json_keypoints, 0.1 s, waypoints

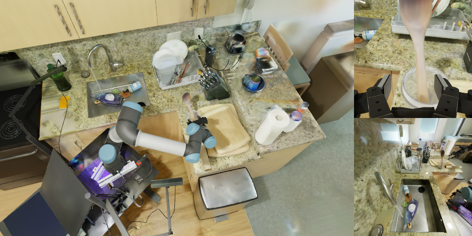R 547 -308 233, 46 75 -47, 87 -49 6, 55. Camera -133 -725 1592, 39 32 -86, 64 -77 0
{"arm": {"points": [491.7, -398.3, 289.3, 514.6, -289.5, 230.8, 579.4, -326.2, 235.5]}}

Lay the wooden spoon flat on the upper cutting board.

{"arm": {"points": [538.7, -391.5, 285.5, 548.3, -278.6, 231.2, 617.8, -306.2, 238.0]}}
